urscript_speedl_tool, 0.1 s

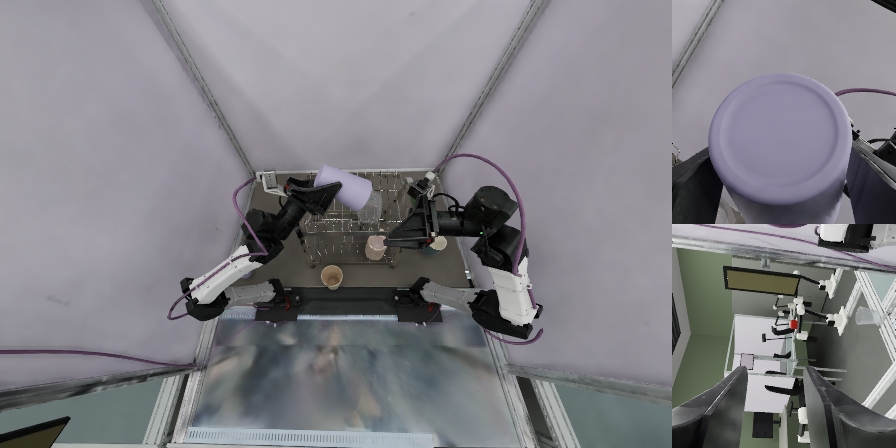R 106 408 198, -100 1 6, 2 99 14, 36. L -24 392 346, 62 -54 57, 24 -56 -80, 71. Camera 960, -3 87 50, 100 3 0

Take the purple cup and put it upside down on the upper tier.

speedl(in_tool([-0.113, -0.007, 0.036, -0.24, -0.43, -0.72]), a=5) # right
rq_move(155) # right
speedl(in_tool([0.035, -0.086, 0.067, -0.08, -0.74, 0.55]), a=5) # left
rq_move(174) # left
